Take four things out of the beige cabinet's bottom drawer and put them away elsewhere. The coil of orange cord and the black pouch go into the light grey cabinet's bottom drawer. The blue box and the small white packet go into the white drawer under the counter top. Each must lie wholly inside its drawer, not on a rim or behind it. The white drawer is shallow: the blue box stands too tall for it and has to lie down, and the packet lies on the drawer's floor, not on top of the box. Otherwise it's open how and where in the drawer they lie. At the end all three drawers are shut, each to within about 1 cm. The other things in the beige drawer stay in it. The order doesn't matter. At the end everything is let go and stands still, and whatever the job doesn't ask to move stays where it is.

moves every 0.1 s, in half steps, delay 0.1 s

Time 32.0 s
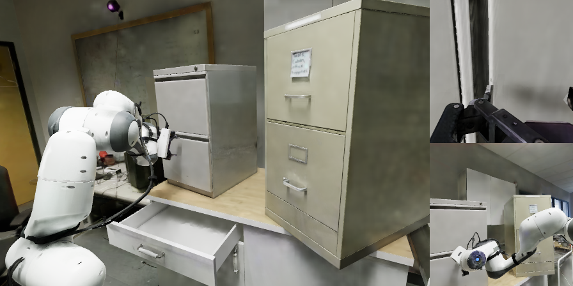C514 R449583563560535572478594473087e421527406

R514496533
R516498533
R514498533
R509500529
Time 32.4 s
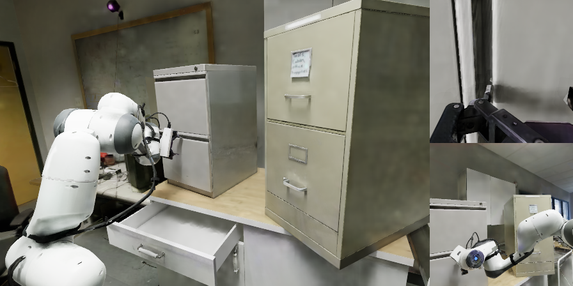C514 R451583566561535572478594473087e422529409

R503502522
R498504516
R495508513
R492512510
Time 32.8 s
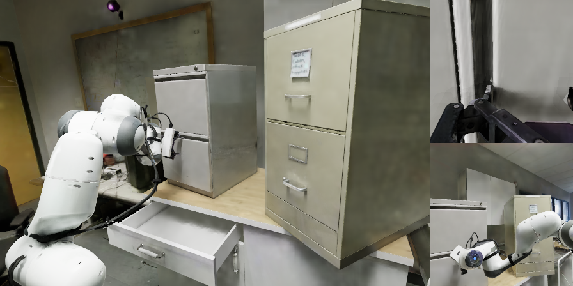C514 R452584567561535572478594473087e423530410

R493516508
R493516508
R491516507
R491516507
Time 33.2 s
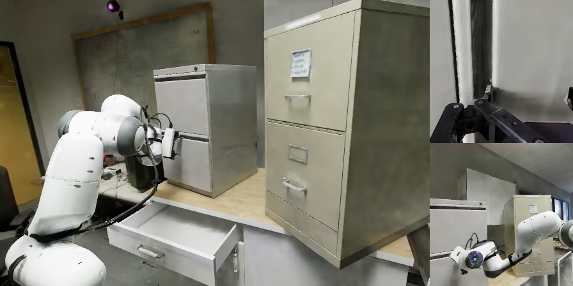C514 R452584567561534572479594473087e423530410

R491516507
R491516507
R491516507
R491516507
R492516506
R492516506
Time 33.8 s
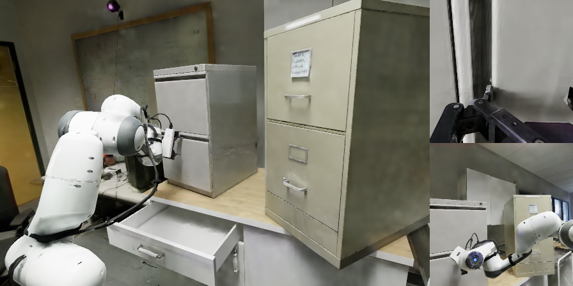C514 R452584568560533572479594474087e423531410

R492516506
R492516504
R492516504
R492516504
